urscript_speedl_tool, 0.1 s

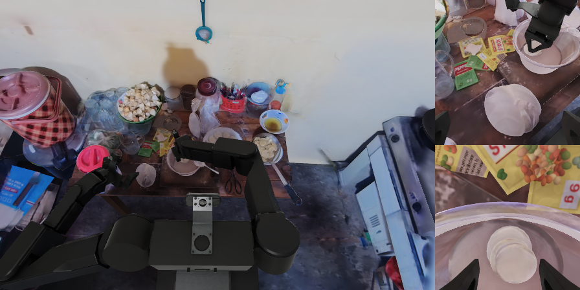R -150 1149 617, -9 99 14, 87 1 50, 53. L -359 991 474, 49 57 66, 80 0 -60, 99. Camera 1219, 1 86 51, 100 -1 0

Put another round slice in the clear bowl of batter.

speedl(in_tool([0.000, 0.000, 0.000, 0.00, 0.00, 0.00]), a=5) # right
rq_move(117) # right
speedl(in_tool([0.000, 0.000, 0.000, 0.00, 0.00, 0.00]), a=5) # left
rq_move(2) # left
